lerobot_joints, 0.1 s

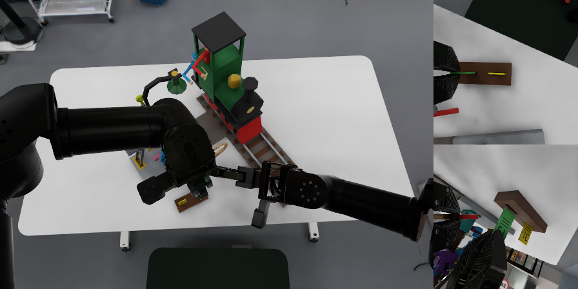R joints -57 -45 99 -91 64 -5 -17, 418 36 60, 28 89 -35, -29 43 86, 8. L joints -93 20 -110 -94 -62 -66 -29, 352 46 65, -1 -2 -100, 89 46 -2, 2. Camera 161 -12 856, 39 1 -92, 0 -100 -1
{"right_j1.pos": -56.8, "right_j2.pos": -44.7, "right_j3.pos": 98.7, "right_j4.pos": -91.0, "right_j5.pos": 63.5, "right_j6.pos": -5.0, "right_j7.pos": -17.1, "right_grip.pos": 8, "left_j1.pos": -92.9, "left_j2.pos": 19.8, "left_j3.pos": -109.9, "left_j4.pos": -93.9, "left_j5.pos": -61.8, "left_j6.pos": -65.7, "left_j7.pos": -29.4, "left_grip.pos": 2}

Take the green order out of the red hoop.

{"right_j1.pos": -56.8, "right_j2.pos": -44.7, "right_j3.pos": 98.7, "right_j4.pos": -91.0, "right_j5.pos": 63.5, "right_j6.pos": -5.0, "right_j7.pos": -17.1, "right_grip.pos": 0, "left_j1.pos": -92.4, "left_j2.pos": 19.6, "left_j3.pos": -110.1, "left_j4.pos": -93.5, "left_j5.pos": -62.5, "left_j6.pos": -65.5, "left_j7.pos": -29.1, "left_grip.pos": 0}
